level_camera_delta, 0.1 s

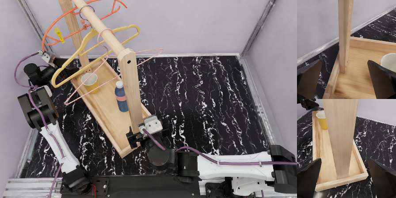R -27 669 321, -38 6 92, 92 -5 38, 86. L -410 805 729, 67 -3 74, 74 -3 -67, 86. Camera 946, -1 84 54, 100 1 0

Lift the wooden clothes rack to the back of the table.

R493477496505504504500 L505497512503505503500
